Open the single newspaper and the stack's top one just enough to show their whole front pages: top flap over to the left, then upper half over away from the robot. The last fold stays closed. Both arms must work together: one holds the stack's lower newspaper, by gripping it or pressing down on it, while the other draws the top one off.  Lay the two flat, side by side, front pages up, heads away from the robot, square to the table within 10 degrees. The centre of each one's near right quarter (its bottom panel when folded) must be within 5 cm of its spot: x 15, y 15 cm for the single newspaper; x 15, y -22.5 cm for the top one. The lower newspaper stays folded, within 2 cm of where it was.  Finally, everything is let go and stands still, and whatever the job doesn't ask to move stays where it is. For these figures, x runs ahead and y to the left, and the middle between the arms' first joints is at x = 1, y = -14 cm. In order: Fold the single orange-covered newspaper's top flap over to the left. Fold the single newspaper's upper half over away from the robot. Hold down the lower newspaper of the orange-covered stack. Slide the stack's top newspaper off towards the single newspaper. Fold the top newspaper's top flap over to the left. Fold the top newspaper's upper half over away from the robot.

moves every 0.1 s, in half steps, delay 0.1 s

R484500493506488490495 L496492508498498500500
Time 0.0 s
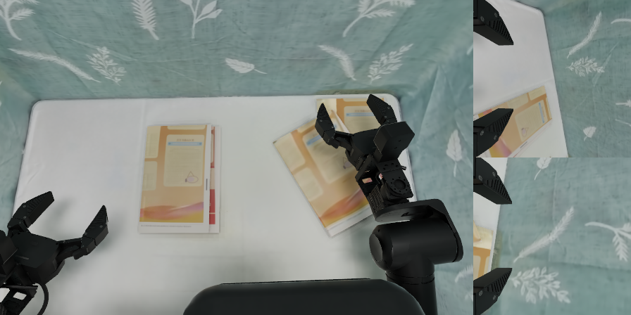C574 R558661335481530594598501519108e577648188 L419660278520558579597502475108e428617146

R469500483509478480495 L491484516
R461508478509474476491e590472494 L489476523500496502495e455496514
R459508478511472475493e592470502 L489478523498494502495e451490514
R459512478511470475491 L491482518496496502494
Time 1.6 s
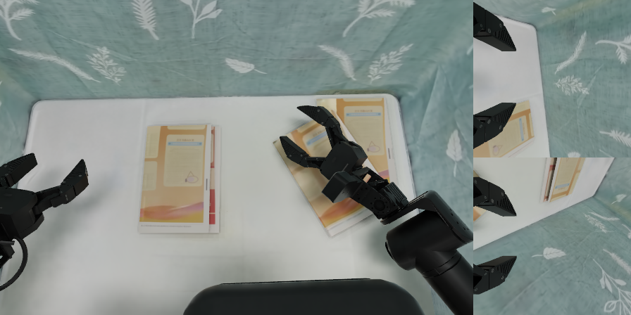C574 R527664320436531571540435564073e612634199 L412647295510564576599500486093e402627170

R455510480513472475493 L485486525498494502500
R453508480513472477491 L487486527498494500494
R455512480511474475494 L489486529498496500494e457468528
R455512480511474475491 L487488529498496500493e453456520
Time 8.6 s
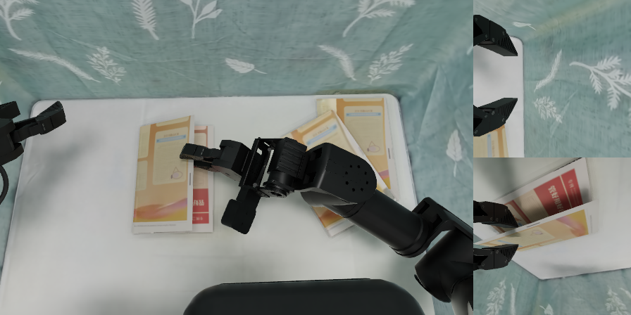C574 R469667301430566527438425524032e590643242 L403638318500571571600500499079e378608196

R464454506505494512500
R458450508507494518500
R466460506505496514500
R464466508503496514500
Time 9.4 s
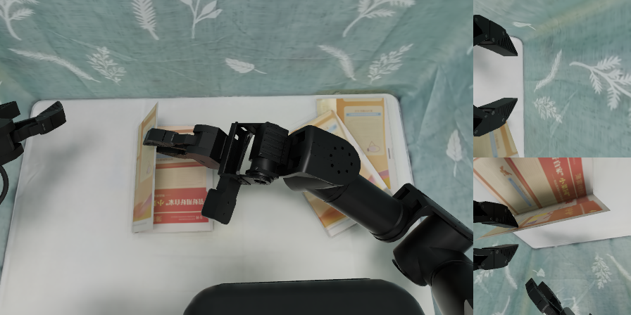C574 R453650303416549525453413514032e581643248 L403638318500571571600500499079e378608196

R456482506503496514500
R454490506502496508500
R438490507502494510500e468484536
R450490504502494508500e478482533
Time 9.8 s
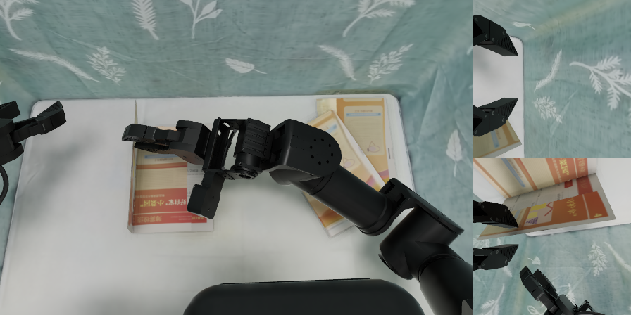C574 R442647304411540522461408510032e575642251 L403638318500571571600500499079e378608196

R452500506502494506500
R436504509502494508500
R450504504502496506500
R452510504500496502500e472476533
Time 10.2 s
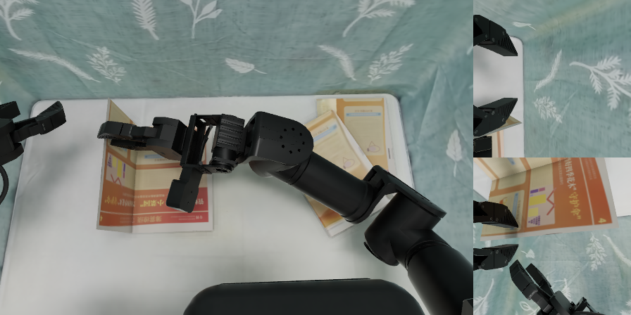C574 R431647306408535519466406507032e567639258 L403638318500571571600500499079e378608196

R440518509500494500500e460466544
R452514508
R508506494500496498500
R553504483498496498500
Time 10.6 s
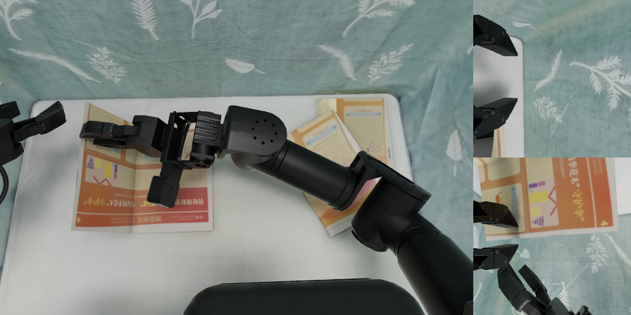C574 R422649306408534516466406505032e562635263 L403638318500571571600500499079e378608196

R571506483500496496500e574494502
R569506479500496496500e574490500
R567506475500496496500
R567510473500496496500
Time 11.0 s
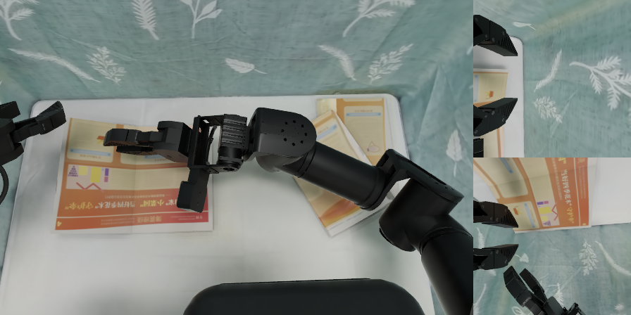C574 R435650302408537513463407505032e575635262 L403638318500571571600500499079e378608196

R567512471500496496500
R564512467500496496500
R562514465
R558516463498496498500 L528508507
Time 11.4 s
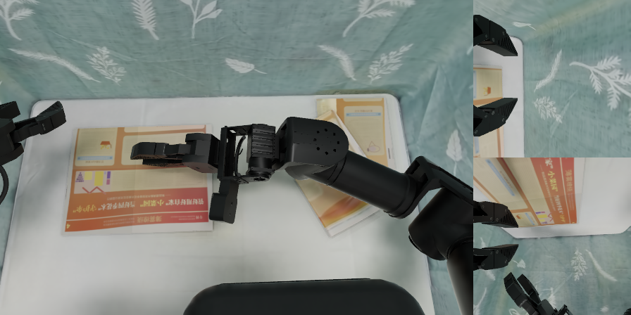C574 R448653296409540511460408503032e587634258 L403638318500571571600500499079e377608197

R556518461498496496500 L557516511
R554518461500496496500 L574524508
R535512474 L548516504
R531514472500498498495 L544526504
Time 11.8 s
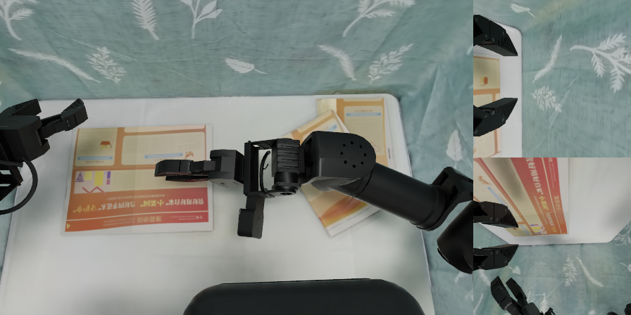C574 R459657288410542508458409503032e598633253 L412641320500570571600500500079e376606200

R540516462500498498495 L551536510
R548524456498496498500 L562546505
R531516470 L540530502
R529518471500498498500 L534538502
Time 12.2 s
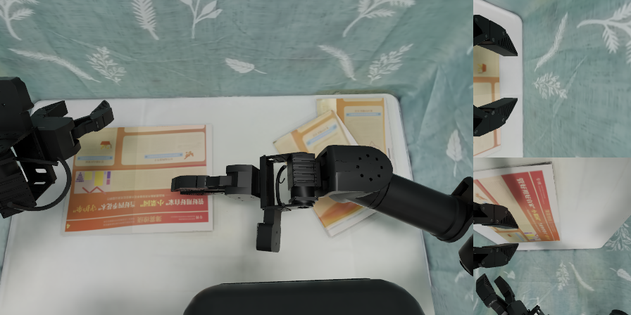C574 R467661281410544505456410502028e605631248 L422647322500570571600500500079e375602204

R534520458500498498500 L536550508
R542528450500496496500 L546564504
R526518467 L530542499e490454543
R524520465 L522546499496500500500e493418564
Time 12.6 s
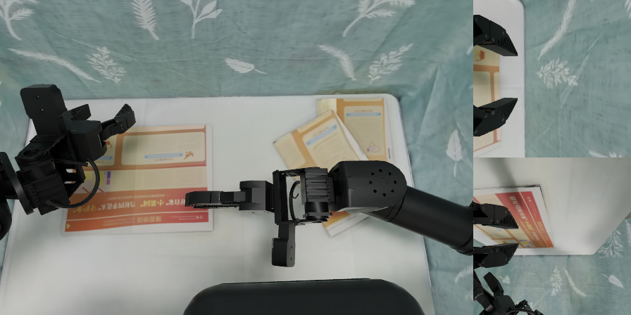C574 R473665274411546504454411501028e611629243 L429656324500570572600500500079e373595212

R530526455498498498500 L526558505
R522522465 L518552493
R519516471 L514554491e520442581
R515512475500498500500 L514538501e520452575
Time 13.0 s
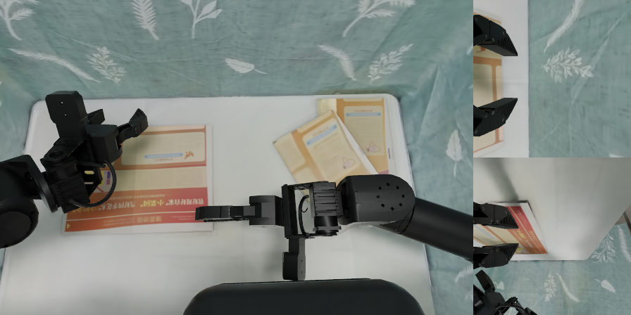C574 R478670267412547502453412501028e615627239 L434664325500570571600499500079e373582225

R517518471 L512546493
R515514471500498498500 L510544496
R515516469 L510536500
R511512477 L508530500
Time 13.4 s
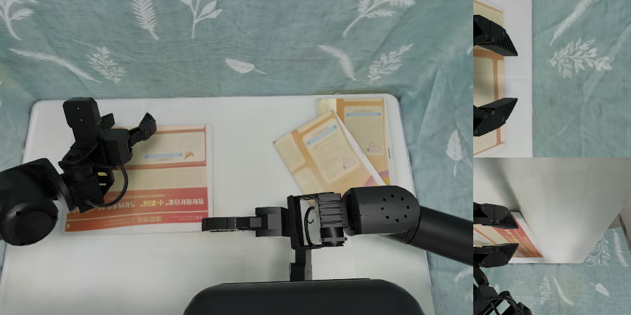C574 R481673262412548501452412500028e618626236 L436671325500571571600499500079e377577237

R509510482 L508526500
R507508486 L506520500
R506506490500498500500 L504516500
R506504492 L504512502
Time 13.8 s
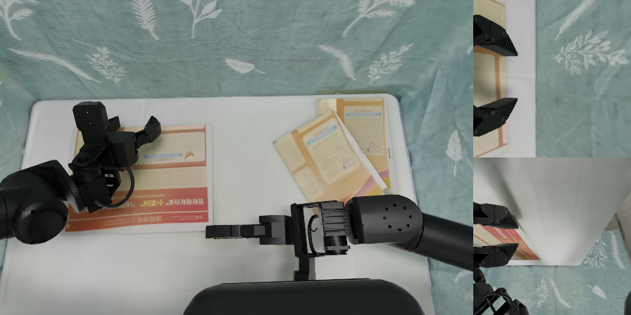C574 R483675258412548501452412500028e619625234 L437676326500571571600500500079e379578242

R506504492 L504512500
R506506492 L504512500
R504504490 L502512500
R504502492 L502508500
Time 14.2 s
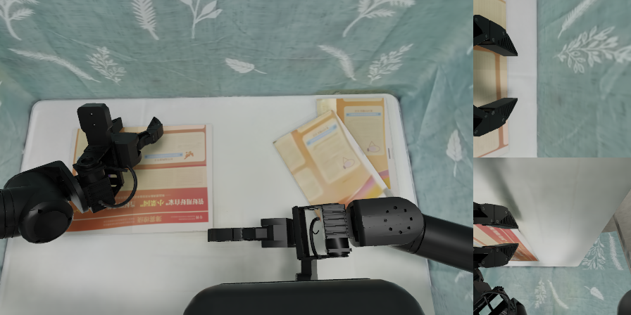C574 R484676257413549500451413499028e620624234 L438678326500571570600500500079e380579245

R502500496 L502504500
hold
hold
hold
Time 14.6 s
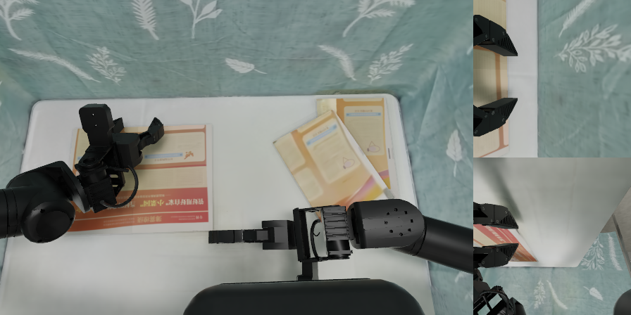C574 R484676256413548500452413500028e620624233 L438679326500571570600500500079e381580246

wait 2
R502512508 L504514502
R503522514 L508526504500498500500
R503520512 L508524500
R502516506 L504520498
R500516504 L502520500
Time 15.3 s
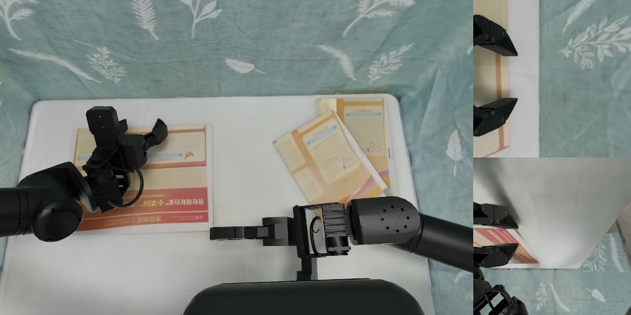C574 R485680258412548501452412500028e620625234 L440682327500571571600500501079e383582249

R500518504 L502520500
R500514502 L502516500
R500510502 L502510500
R500508500 L502508500
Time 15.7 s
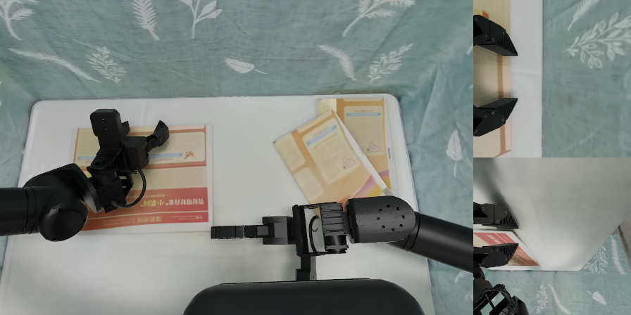C574 R485683259412548501452412500028e619626234 L440686327499571570600500501079e384584251

R500508500 L502510500
R500508500 L500512500
R500508500 L500512500
R500506498 L502506500
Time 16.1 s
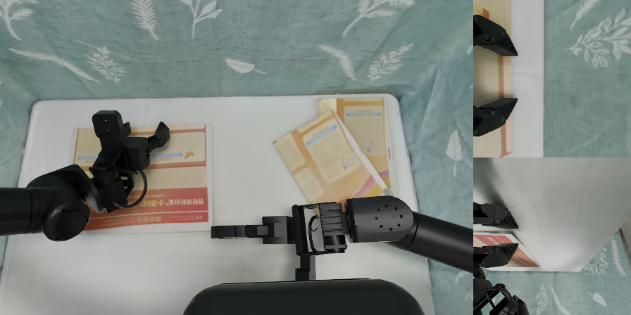C574 R485684259412548501452412500028e619626234 L440688327499571570600500501079e385585252

R500506498 L502502498
R500506500
R502506500
R502506500
R502506500
R502504500
R502504500
R502504500
R502504500
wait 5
L500504500
L500508500
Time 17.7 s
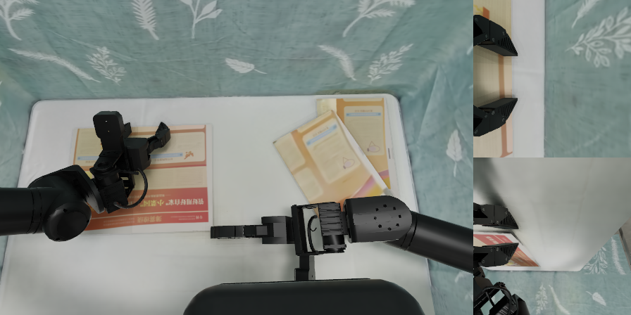C574 R485684259412548500452412499026e618627234 L440688327500571571600500501079e385585252

L500506502
L500506500
L498506498
L498504498
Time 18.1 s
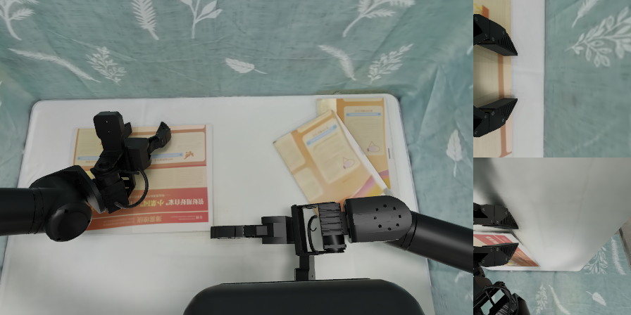C574 R485684259412548500452412499026e618627234 L440688327500570571600499501080e385586253

L498504498
L498506498
L498506498
L498504498
L498504498
L498504498
L498506498
L498506498
L498504498
R494504502500500498500 L498506498
R486504505 L498506498
R486502509 L498506498
R492502508 L498506498
R494502508 L498506498
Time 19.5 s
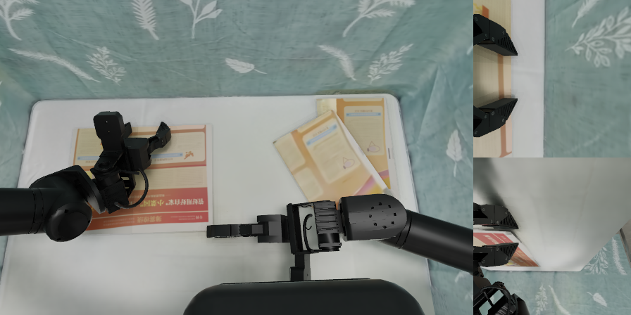C574 R482684259412548500452412499026e616628235 L440688327500570571600499501080e385586253

R492502508 L498506498
R494498508 L498506498
R494496506 L498506498
R494494508 L498506498
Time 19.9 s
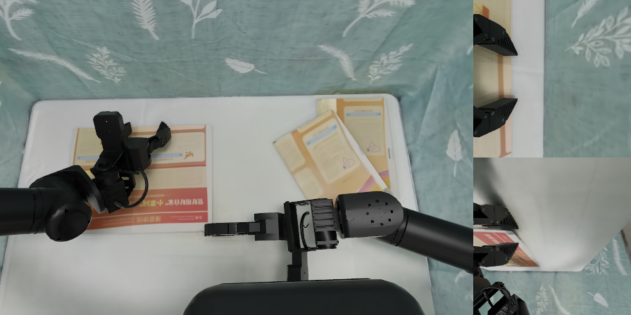C574 R481684260413549500451413500026e615629236 L440688327500570571600499501080e385586253

R492490510 L498506498
R491486512500500504500 L500506496
R487480513500500510500 L500506496
R487476513501502518500 L500506496
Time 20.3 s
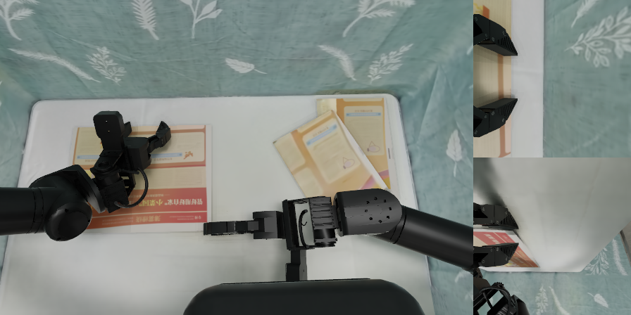C574 R480684261412548499452412500027e615629236 L440688327500570571600499501080e385586253

R490474510501502522500 L500504496
R492474508499500522500 L500504496
R492472508499500524500 L500504496
R490470510501502526500 L500502496
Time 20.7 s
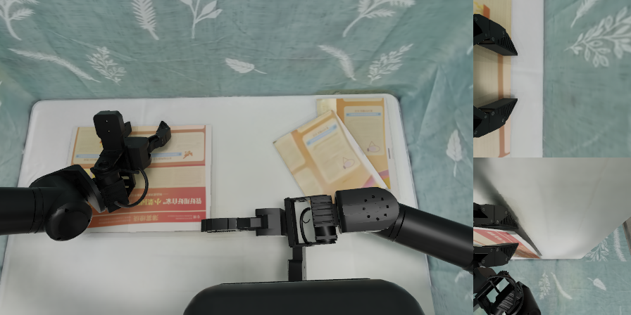C574 R479680262406535499465406500027e614630236 L440688328500570571600499501080e385586253

R490468510501502524500 L500502494
R492476510501500514500 L500502494
R492480510501500512500 L500502494
R490476510501500516500 L500502494
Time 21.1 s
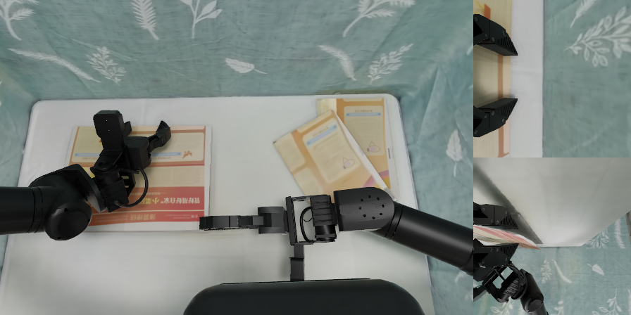C574 R478676264403523500477403500027e613631236 L440688328500570571600500501080e385585253

R490478508501500514500 L500502496
R492482508500500508500 L500502496
R492484508 L500502496
R490482508502502506500 L498502496
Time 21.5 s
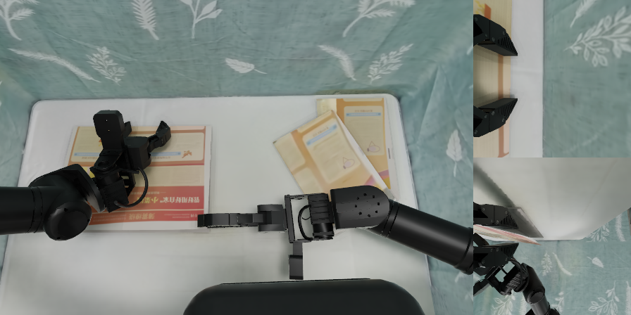C574 R477675264401517499483401501027e612632236 L440688327500570571600500501079e385585253

R490480508502502506500
R490480508
R492482508
R494484506
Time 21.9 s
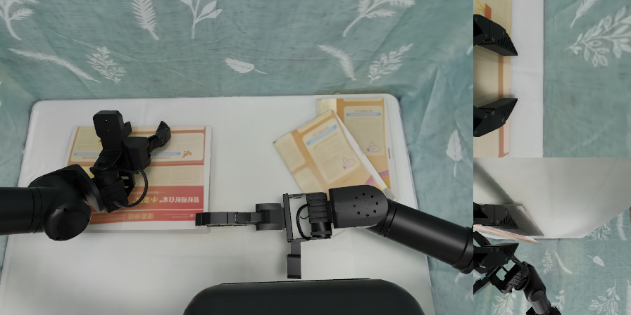C574 R476674265401516500484401500027e611633236 L440688327500570571600499501079e385585252

R496486506
R496486504
R496490504
R498494502
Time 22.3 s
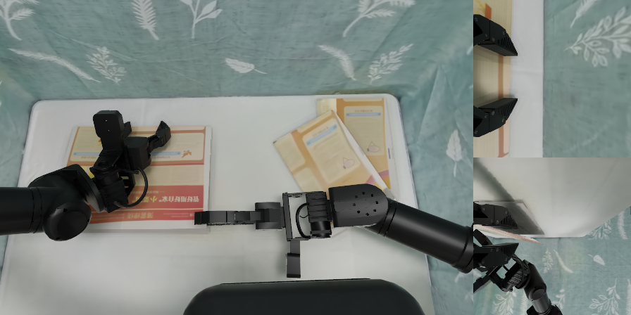C574 R475673266401515500485401500027e611633237 L440688327500570571600499501079e385585252

R498496502
hold
hold
hold
R500498500490500502473 L498472496502502500486
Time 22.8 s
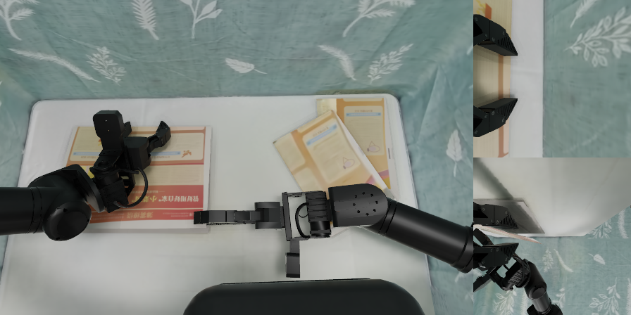C574 R475672266401515500485401500027e611633237 L440688327500570571600499501079e384584252

R500498500482500505473 L498442494504508500486
R502506500482500503483 L498424504508510500489
R500504500482500505495 L495418512508510500486
R500502498480500505500 L494416510508510498489
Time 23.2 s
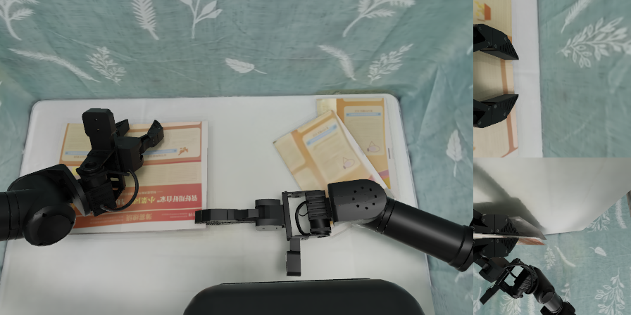C574 R475672266401512499488401511003e610633237 L439679325503570571600500495065e380580243

R500502498482500503500 L493414512510510498492e466498410
R502506496482500503500 L489412515510510498487e467524395
R502508494480500503500 L483414517512506497489
R502508494488498501499 L493434520512504497492
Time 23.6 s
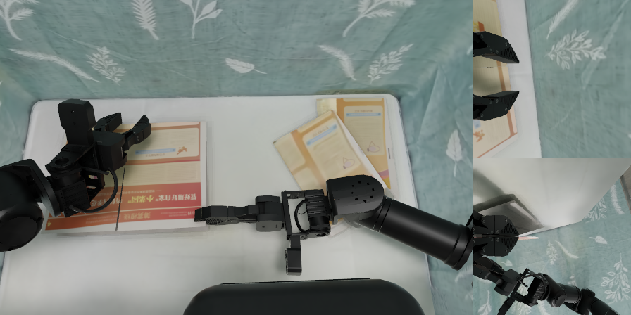C574 R475671267400507499493403524002e608634238 L437666323509570571599500487051e374582225

R500508492488498501499 L499430522512504495500
R500506494492500500499 L483420519510508500489e511570443
R502508492 L473412517510506500490e510546455
R502506494 L471412519512506499492
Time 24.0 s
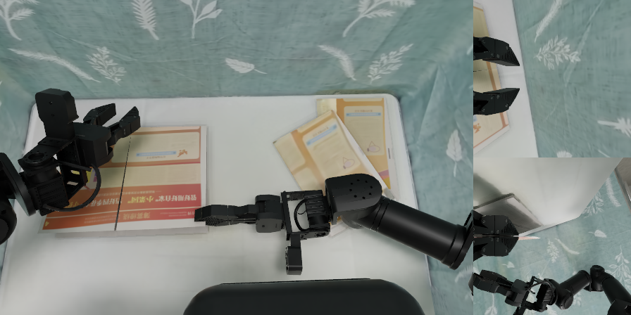C574 R475671267400506499494405531002e607635238 L436655324515567573598499481040e374600209

R502506494 L471414515510506500488
R502506496 L465416514510506500490
R502506496 L465418516510506500493
R498466502482498499499 L457408516510506500488
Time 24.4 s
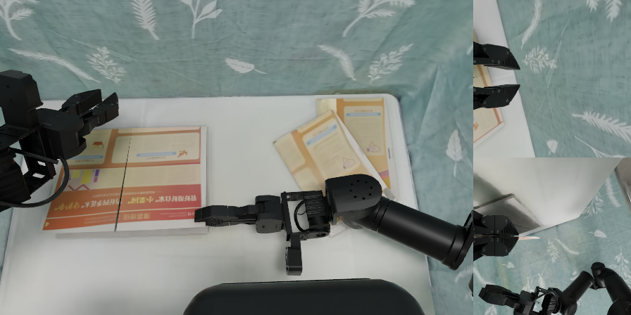C574 R475671267400506499494405531002e608635238 L432641324521564574597498474028e375603205

R494424508466498500499 L451392516512510499490
R487406519464498502499 L441384519512508499485
R481412531466498502499 L439386519512506499490
R474416541466498502499 L441386519512508499484
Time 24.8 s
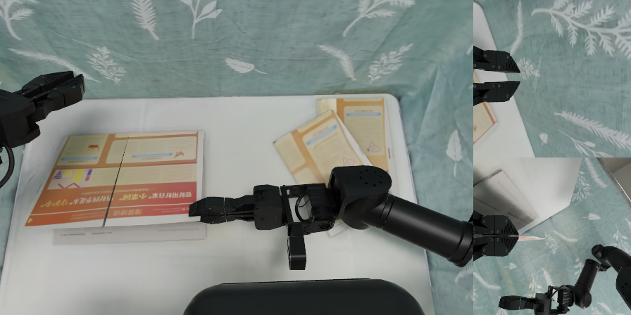C574 R473657269400506496493415553002e609633239 L424623325528562574594498465013e374601205

R470422545464500502499 L437390519512508501489
R466430542468498502499 L457428516508502502495
R466438538470498501499 L481466511506498500500
R473454531478500501499e479508515 L492486506
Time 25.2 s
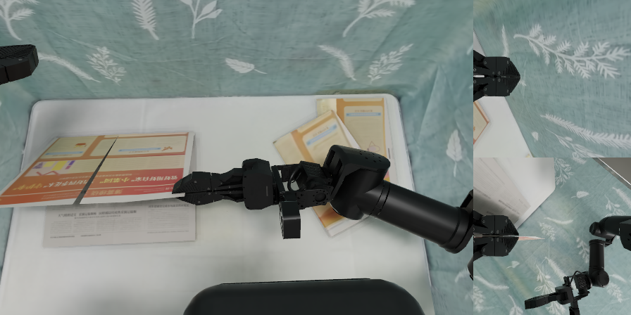C574 R467643278400505494492432573002e606632245 L416609326532559574592499460000e373597207

R471454527478498501499e475510515 L492486506
R463450532470498501499 L492486506
R471458521480498503499 L492486506
R471462513478498501499 L494490504
